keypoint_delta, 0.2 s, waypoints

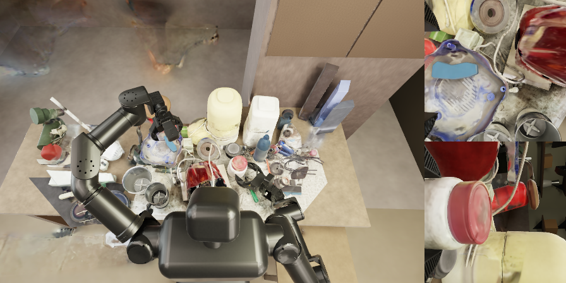R 140 1122 465, -73 11 67, 68 4 73, 86. L -203 928 546, -1 100 0, -89 0 -46, 94. Camera 1229, 0 87 49, 100 0 0

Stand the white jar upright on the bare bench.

R519517457500506474456502469 L500500500504500502496500498
